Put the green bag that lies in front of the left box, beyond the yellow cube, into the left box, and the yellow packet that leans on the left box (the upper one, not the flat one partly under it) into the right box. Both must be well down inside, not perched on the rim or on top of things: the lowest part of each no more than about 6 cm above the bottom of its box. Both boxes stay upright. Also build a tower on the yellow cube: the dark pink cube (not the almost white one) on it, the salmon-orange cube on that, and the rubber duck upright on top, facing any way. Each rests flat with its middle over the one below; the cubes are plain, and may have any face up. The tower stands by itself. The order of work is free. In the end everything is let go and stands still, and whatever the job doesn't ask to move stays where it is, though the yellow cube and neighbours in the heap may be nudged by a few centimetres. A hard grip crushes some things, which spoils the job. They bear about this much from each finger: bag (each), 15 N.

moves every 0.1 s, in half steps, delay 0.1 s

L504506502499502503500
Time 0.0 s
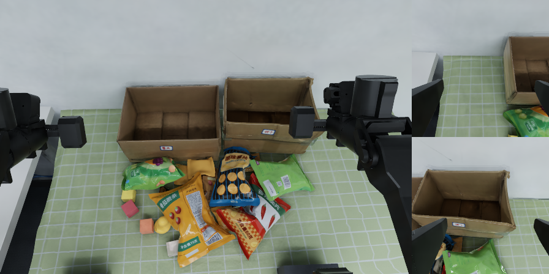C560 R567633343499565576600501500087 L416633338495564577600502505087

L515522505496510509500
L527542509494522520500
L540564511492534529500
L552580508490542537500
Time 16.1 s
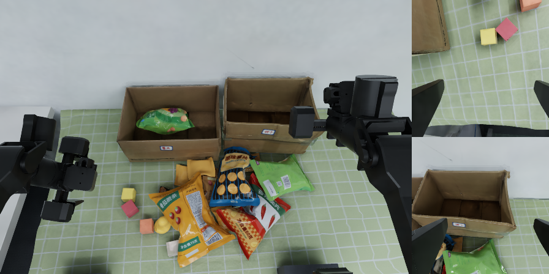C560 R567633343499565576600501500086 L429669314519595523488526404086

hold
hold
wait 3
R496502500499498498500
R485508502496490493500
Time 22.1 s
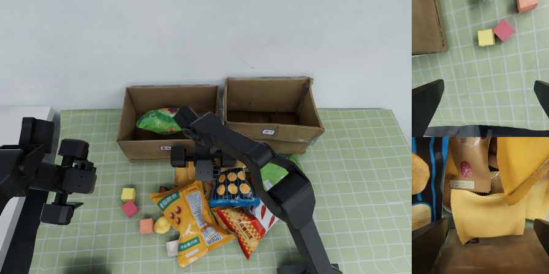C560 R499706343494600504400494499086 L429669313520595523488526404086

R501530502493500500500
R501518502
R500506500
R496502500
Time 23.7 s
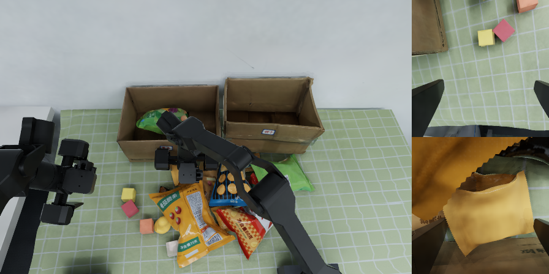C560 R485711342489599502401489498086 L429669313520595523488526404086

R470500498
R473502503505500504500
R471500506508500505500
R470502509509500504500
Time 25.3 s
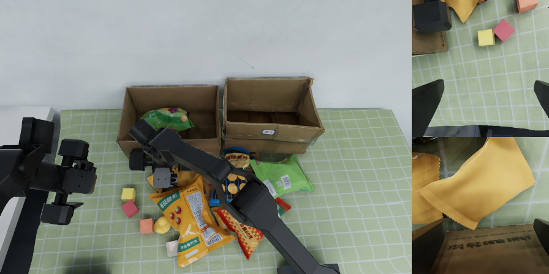C560 R464712346480596519402480494086 L429669313520595523488526404086

R474502504508498505500
R473498503504498507500
R471496499501498506500
R470496498500498507500
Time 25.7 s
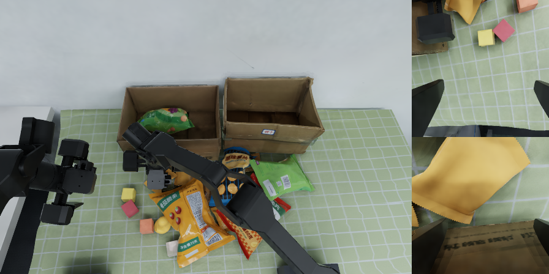C560 R458712347476594524403477493086 L429669313520595523488526404086

R470496498500498507500
R470496498500498507500
R470498498500498507500
R470498498500498507500
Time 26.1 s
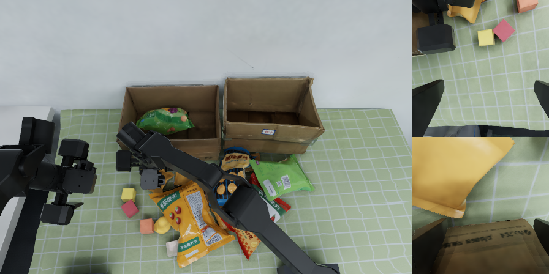C560 R452711346471593524404472491086 L429669313520595523488526404086

R470498498503498508500
R493490500499500503500
R515488498496500498500
R526484500494502494500
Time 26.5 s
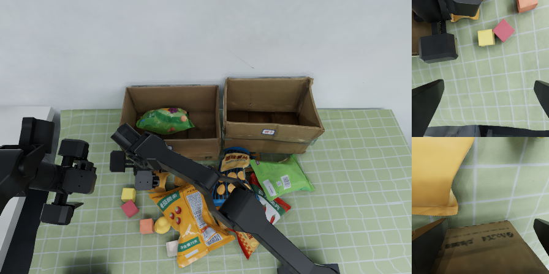C560 R449710345468592523405469491086 L429669313520595523488526404086

R522484501
R520484494496502493500
R523486488493500493500
R525484487492502491500
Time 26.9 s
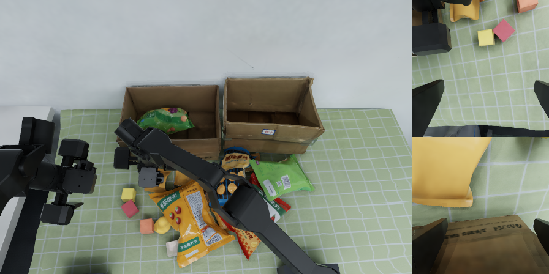C560 R453707345472594520404473493086 L429669313520595523488526404086

R525486487493502493500
R515488490495500496500
R515488490495500496500
R520488490491500494500
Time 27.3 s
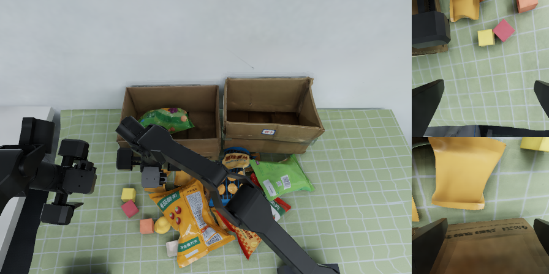C560 R457704343476596516403477494086 L429669313520595523488526404086

R520484487491502494500
R523482488493502493500
R515490490494502494500
R506496494
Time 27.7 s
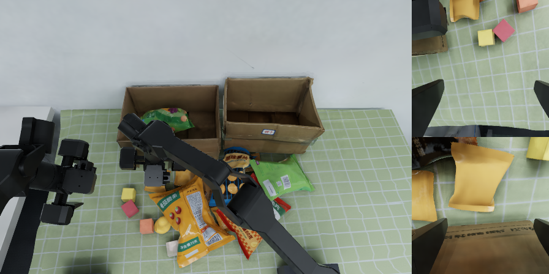C560 R461702340481598511402481497086 L429669313520595523488526404086

hold
hold
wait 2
R501510494499498498495
R501520490496496498495
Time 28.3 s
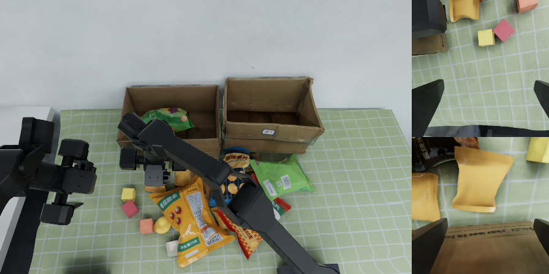C560 R462701340481598510402482497085 L429669313520595523488526404086

R502528485493496497495
R503528486492496495495
R502530485492496495495
R501528487493496497496
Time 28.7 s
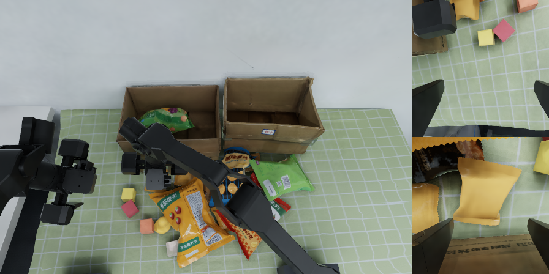C560 R462706337483598506401484496074 L429669313520595523488526404086

R503528486493496497500
R502528492
R502528499
R498528501499500498500
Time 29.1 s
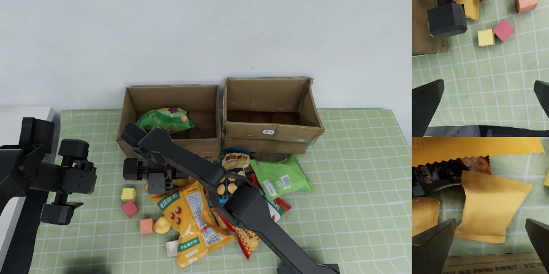C560 R463711335485599502401485494070 L429669313520595523488526404086

R498526501
R498520501499498498500
R502512499
hold
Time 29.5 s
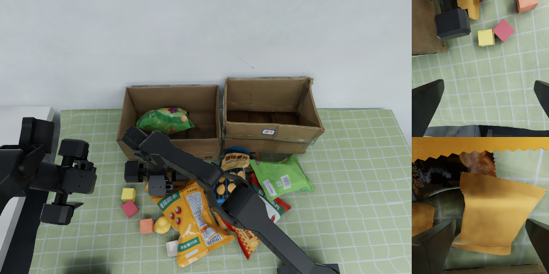C560 R463716335486599501401486494070 L429669313520595523488526404086

R501502497498500501495
R500500500500500500495
R500500500500500500495
R498498501500500500495
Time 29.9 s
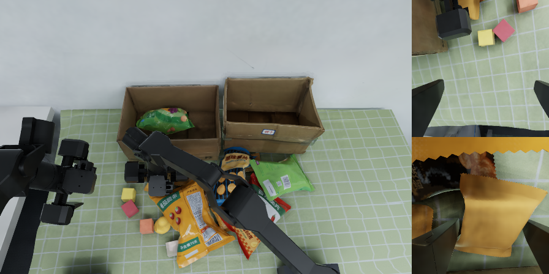C560 R462716335485599501401486493064 L429669313520595523488526404086

R502502499498500501495
R500502500500500500495
R500502500499500498495
R498498501500500500495
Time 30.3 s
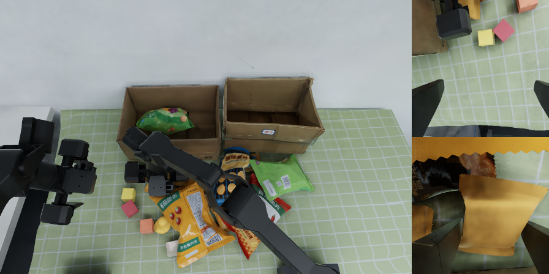C560 R462716335486599500401486493054 L429669313520595523488526404086

R502500499500500500495
R500500500500500500495
hold
R499500503
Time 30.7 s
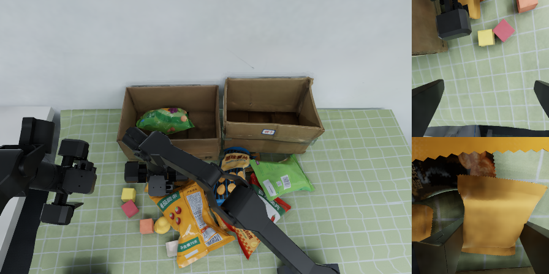C560 R462716335486599500401486494050 L429669313520595523488526404086

R502492503504502500500
R503480508507504500500
R504472510509506499500
R502468511509506499500
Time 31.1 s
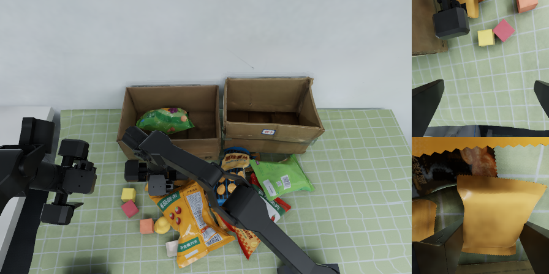C560 R463714336486599504401486494049 L429669313520595523488526404086

R503470512511506498500
R502472511510506501500
R503480508507504500500
R499492503
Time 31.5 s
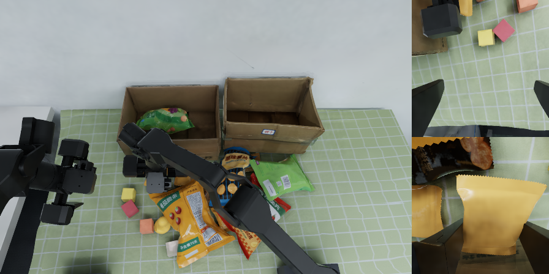C560 R463708338487599511401487497049 L429669313520595523488526404086

hold
hold
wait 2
R507490496498504501500
R516482495499510503500
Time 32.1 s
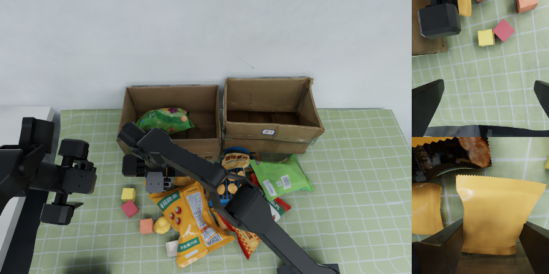C560 R463708338487599511401487497049 L429669313520595523488526404086

R520478494499514503500
R519474497502514503500
R519476497502514503500
R514484496501510502500
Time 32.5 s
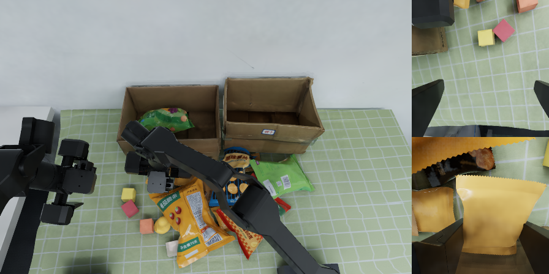C560 R467703337486598513401485506049 L429669313520595523488526404086

R512482497501510502500
R517480497501510502500
R518476496501512502500
R518478496499514503500
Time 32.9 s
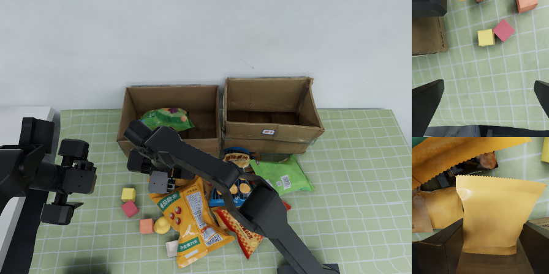C560 R470699336486598515402484513049 L429669313520595523488526404086

R518476496500514504500
R516482495499510503500
R514482496501510502500
R517480497501510502500
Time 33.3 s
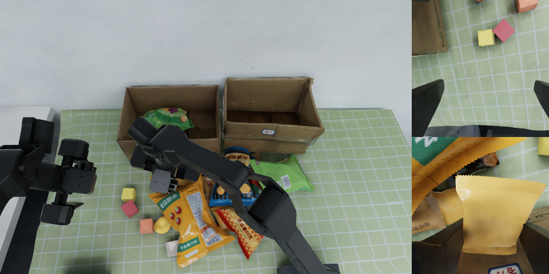C560 R473695335486598516404482521049 L429669313520595523488526404086

R518478496501512502500
R518476496500514504500
R517476494500514504500
R514482496501510502500
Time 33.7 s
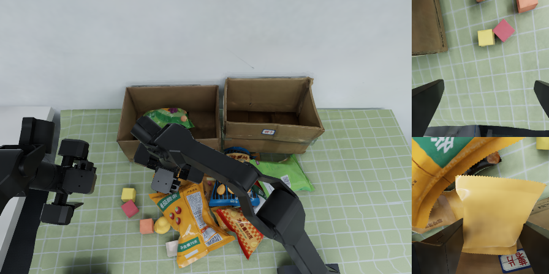C560 R476690334486597518406481529049 L429669313520595523488526404086

R515484498501510502500
R517480497501510502500
R518476496501512502500
R517476494499512503500
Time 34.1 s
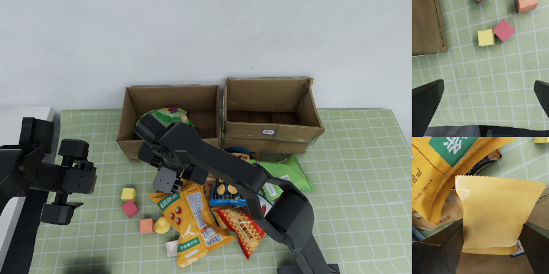C560 R479686334486597520409479536049 L429669313520595523488526404086

R519476493499514503500
R514484496501510502500
R514482496502510503500
R517480494501512502500
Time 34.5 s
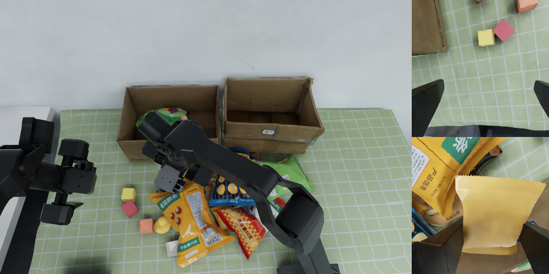C560 R483682333486597522413478543049 L429669313520595523488526404086

R517476494499512503500
R518476496499514503500
R518476496502512503500
R515482498501510502500
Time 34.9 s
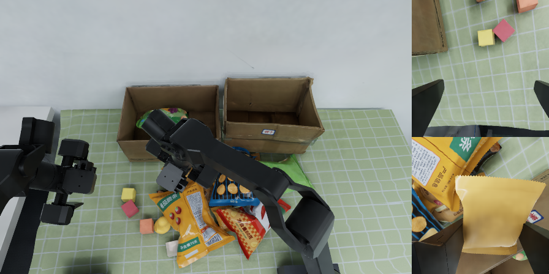C560 R486677332486596523417476550049 L429669313520595523488526404086

R514484496501510502500
R518480496499512503500
R519476493499512503500
R518476496501512502500
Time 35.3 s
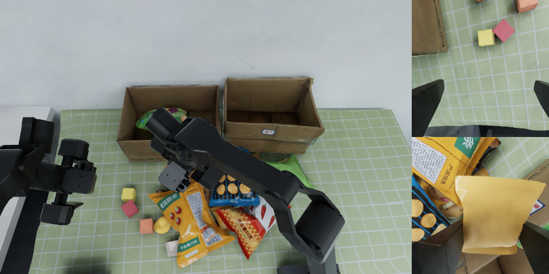C560 R489674331487596525421475556049 L429669313520595523488526404086

R520478494501514502500
R515484498501510502500
R506492499
hold
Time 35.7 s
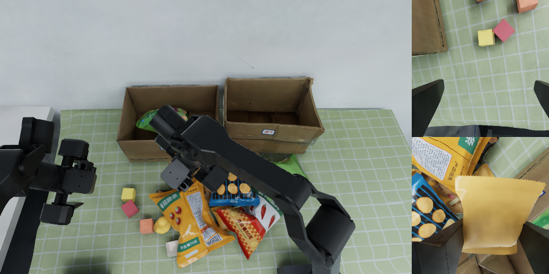C560 R492670330488596527427473562049 L429669313520595523488526404086

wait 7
R501500502499502503500
R505498508499508503500
R511498514498518504500
R515494524498528508500
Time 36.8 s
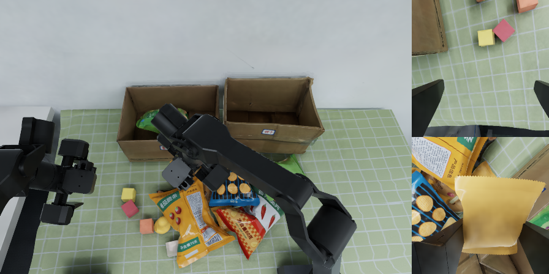C560 R493669331488595527429473565049 L429669313520595523488526404086

R522494531496536512500
R525494536494542513500
R531492542495548515500
R538490545496554517500
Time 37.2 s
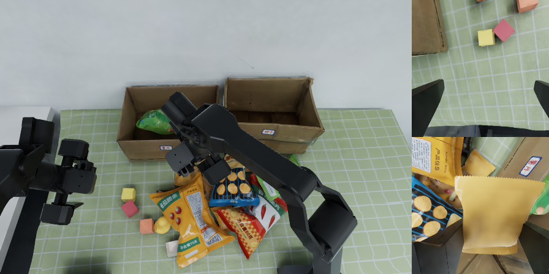C560 R498668337488595528450470581048 L429669313520595523488526404086

R544492548495560518500
R546490551494564520500
R552490552494568520500
R556490552495570522500
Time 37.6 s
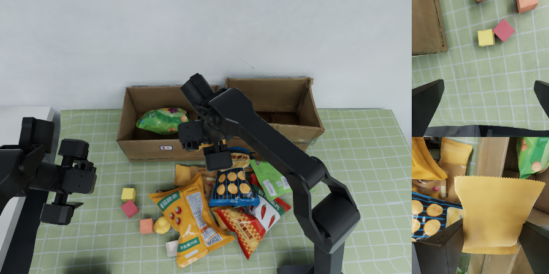C560 R507666346490595530492469595048 L429669313520595523488526404086

R559488553494572525500
R563488552494572525500
R564490550496572524500
R566488546496572524500
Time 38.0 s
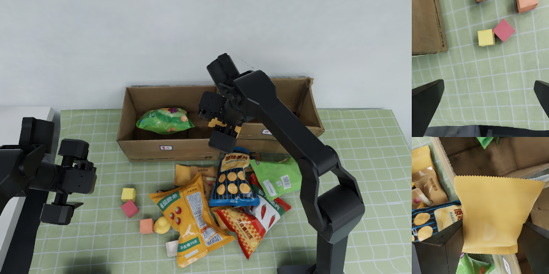C560 R519664356491594532543474586048 L429669313520595523488526404086

R567488543496570524500
R568488540498568523500
R565490535498566523500
R564494531497562521500
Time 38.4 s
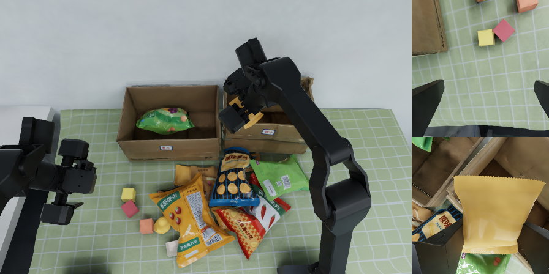C560 R532662365494594535582485555048 L429669313520595523488526404086

R560492528498556520500
R555492524500552519500
R548494520499546517500
R540496515500538514500
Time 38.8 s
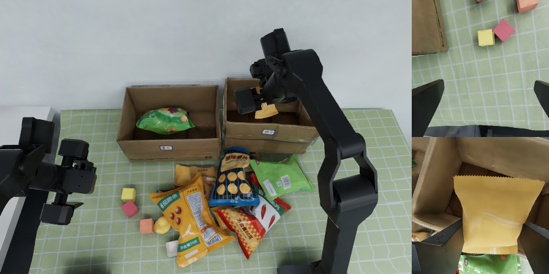C560 R544661370496593536598496519048 L429669313520595523488526404086

R534496512500530512500
R525496510500522507500
R515498505499512506500
R504500502
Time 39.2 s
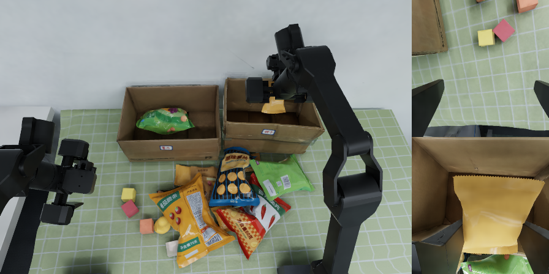C560 R550660372497593537600503500048 L429669313520595523488526404086

hold
hold
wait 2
R500522507497502499500
R500574526491504501500
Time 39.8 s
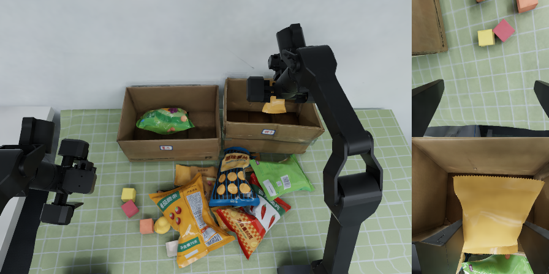C560 R550661372497593536600504498048 L429669313520595523488526404086

R499644540481506503500
R498694542474508504500
R504706528474510504500
R507680512478508502500
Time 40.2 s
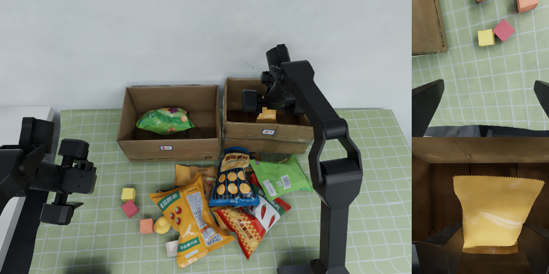C560 R550690378497597524600505494048 L429669313520595523488526404086

R506620501487506501500
R502550499
R498508501
R501496502
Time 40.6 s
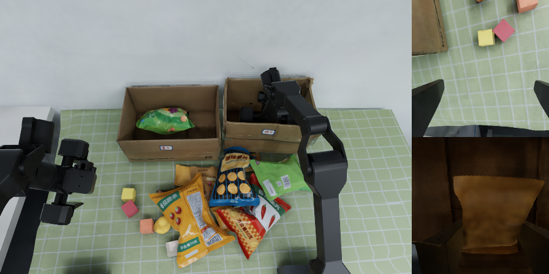C560 R551710378497599516599505489048 L429669313520595523488526404086

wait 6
R497508499
R501514502
R500518500
R502516499
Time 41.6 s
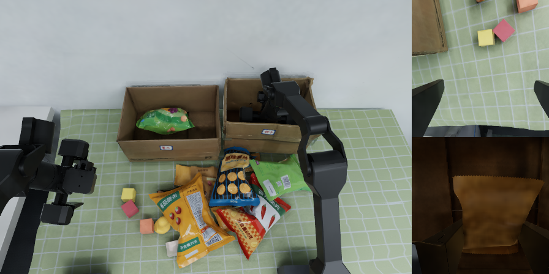C560 R551711379497599516599505490048 L429669313520595523488526404086

R500508500500500500527
R500502500500500500527
R499502498500500500516
R500498500
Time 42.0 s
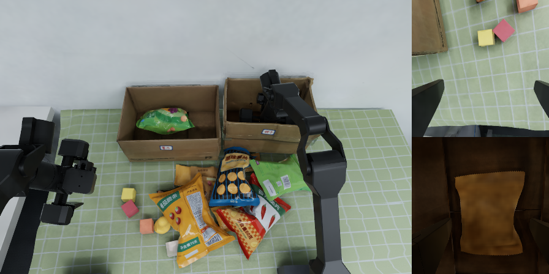C560 R551713379497599516599505490077 L429669313520595523488526404086

R502488499
R500474500
R500468500
R499470498
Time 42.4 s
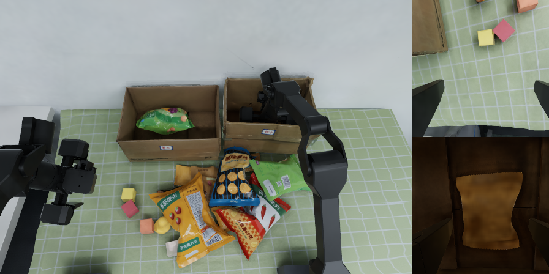C560 R551710378497599516599505490076 L429669313520595523488526404086

R500484500
R500496500
hold
hold
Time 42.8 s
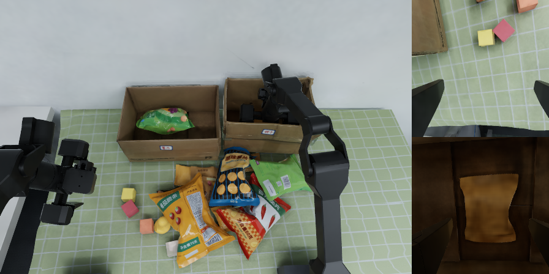C560 R551707378497599516599505490076 L429669313520595523488526404086

hold
R498470501502498499500
R496400498511494498500
R494320487524492497500
R497278469531490497500
R499296453528490496500
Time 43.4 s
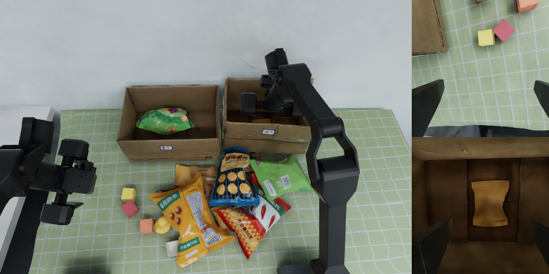C560 R550683377497596526600505494076 L429669313520595523488526404086

R503366460517494497500
R503444479508498497500
R501490494
hold
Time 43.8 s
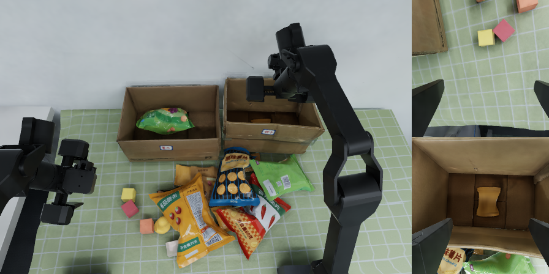C560 R550660372497593537600504498076 L429669313520595523488526404086

hold
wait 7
L507516503498510504500
L527560514493532511500
L553612516485558521500
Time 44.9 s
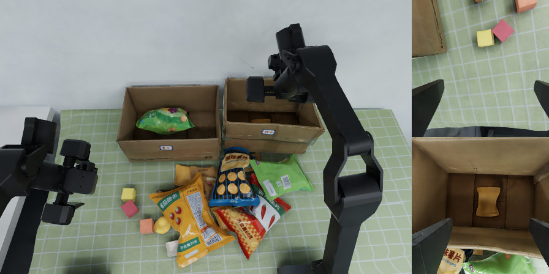C560 R550660372497593537600504498076 L430671313520596521483524404086

L568648507482578528500
L570654487483584529500
L557632474485574526500
L535586476491548515500
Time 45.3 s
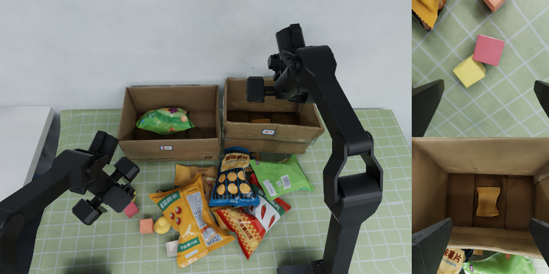C560 R550660372497593537600504498076 L443699311508600502434507425086

L514536489496520505500
L503508498
hold
hold
